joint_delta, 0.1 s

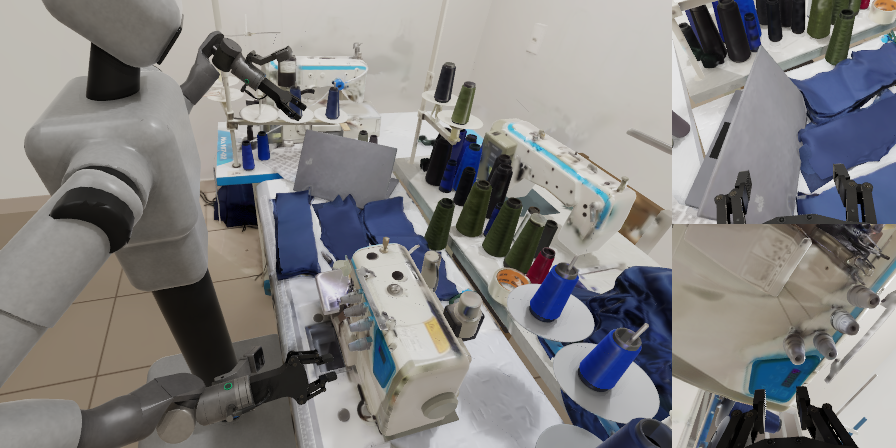R joints -60 44 -9 -110 -80 45 -36, 268 -315 152, 100 5 2, -5 59 81, 27. L joints 24 43 -56 -118 -15 60 -71, 361 425 310, 74 -33 -59, -39 -92 4, 72. Camera 194 -655 786, 19 74 -65, 97 -25 0

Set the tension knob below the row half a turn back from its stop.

R585501422464330576712497
